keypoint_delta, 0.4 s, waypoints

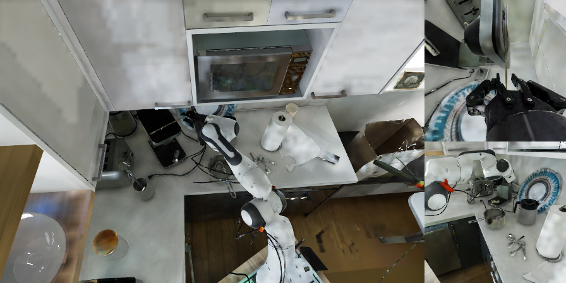R -160 1093 857, -83 30 47, -19 -94 28, 39. Camera 1439, 0 85 53, 100 0 0

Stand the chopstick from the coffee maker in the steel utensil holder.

R500502498501505498499496501
